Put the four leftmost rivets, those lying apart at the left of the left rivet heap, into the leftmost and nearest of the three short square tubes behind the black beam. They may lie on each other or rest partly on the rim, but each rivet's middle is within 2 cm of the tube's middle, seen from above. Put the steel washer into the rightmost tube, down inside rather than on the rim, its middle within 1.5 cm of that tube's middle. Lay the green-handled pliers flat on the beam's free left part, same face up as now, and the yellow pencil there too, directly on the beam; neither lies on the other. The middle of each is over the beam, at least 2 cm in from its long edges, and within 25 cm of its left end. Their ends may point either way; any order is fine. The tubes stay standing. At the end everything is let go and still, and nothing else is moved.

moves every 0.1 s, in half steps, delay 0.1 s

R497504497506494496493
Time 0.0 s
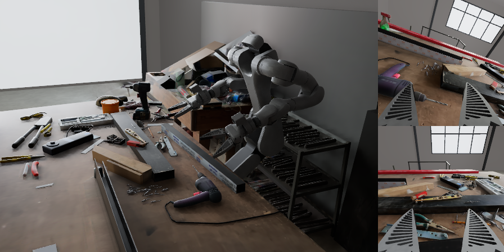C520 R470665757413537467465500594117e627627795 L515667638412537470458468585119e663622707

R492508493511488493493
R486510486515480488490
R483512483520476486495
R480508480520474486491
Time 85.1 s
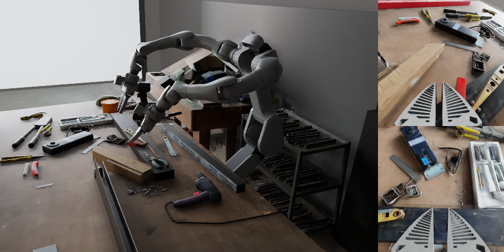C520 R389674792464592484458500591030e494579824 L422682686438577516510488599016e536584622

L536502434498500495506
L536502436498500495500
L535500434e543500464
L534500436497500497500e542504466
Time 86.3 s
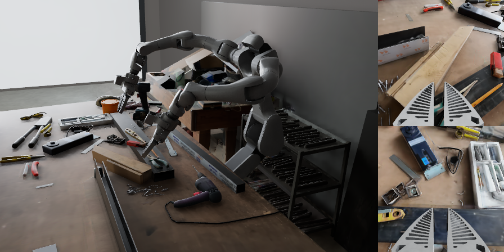C520 R389674792464592484458500591030e494579824 L443683648444583510508493599021e560580606

L536502436e542506483
L544514437498500493500
L545510435496498492500
L538502437498498495500
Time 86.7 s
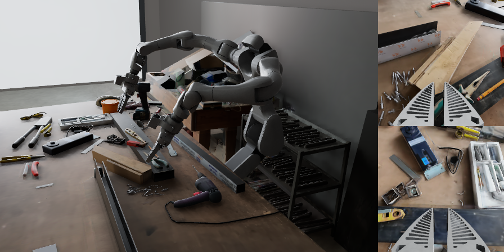C520 R389674792464592484458500591030e494579824 L450683635447584508507495600021e568580603

L536502436498500495500
L538504435
L536504436498498495500
L538510435498498495500
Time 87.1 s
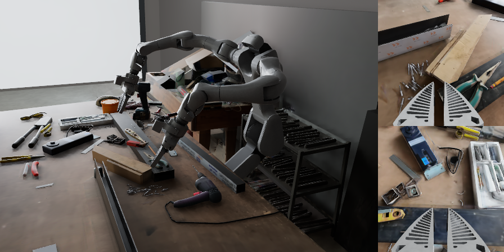C520 R389674792464592484458500591030e494579824 L456684623449586507507496600021e574579601

L536512434498500495500e532508494
L538514437498500495500e529510496
L546534442498498493500
L542532447498498493500
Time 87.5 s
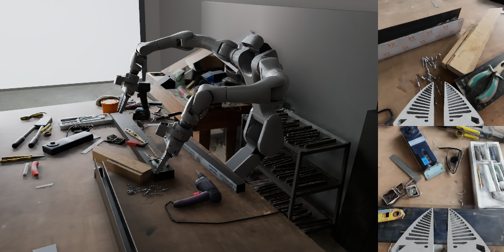C520 R389674792464592484458500591030e494579824 L463686610451587505507499600021e579579600

L534524453
L526518465499498496500
L521518471
L516516478
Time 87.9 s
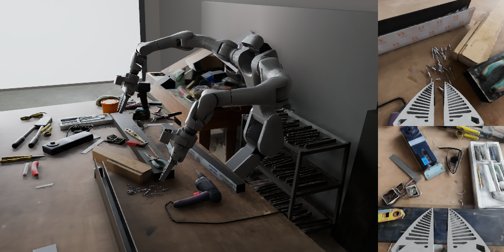C520 R389674792464592484458500591030e494579824 L467689602453588503506500600021e582579600

L516514480501500496500
L512512485
L510510489
L509508493
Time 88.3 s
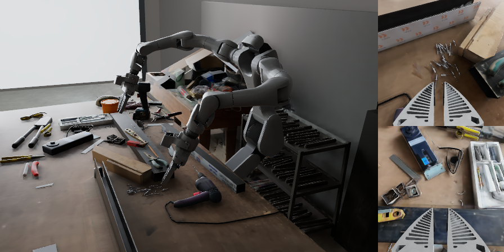C520 R389674792464592484458500591030e494579824 L469691599454589503506499600021e582580600

L510508491499500497500
L510508491
L510508491
L508508495
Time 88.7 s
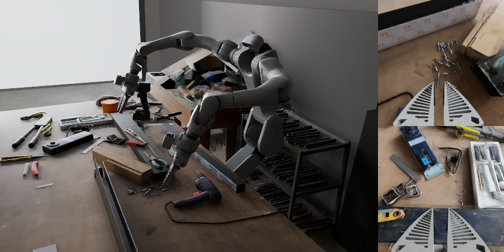C520 R389674792464592484458500591030e494579824 L470692597455589502506500600021e583580600

L508506496
L504504499
L504504501
L504504501
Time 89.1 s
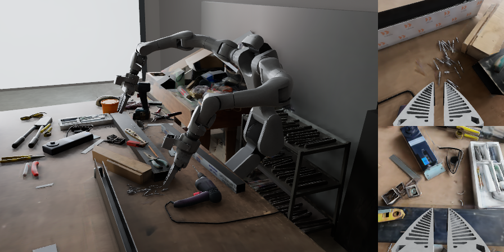C520 R389674792464592484458500591030e494579824 L471692596455589502506500600021e583580600

L502504501
hold
hold
hold
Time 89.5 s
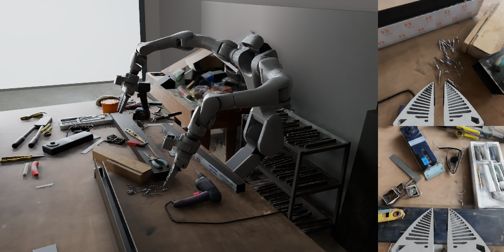C520 R389674792464592484458500591030e494579824 L471693596455589503506500600021e582580600

hold
L489508502500504500495
L476516502500506500495
L468520506500508500500
L466522505500510500500
L466522507500510500500
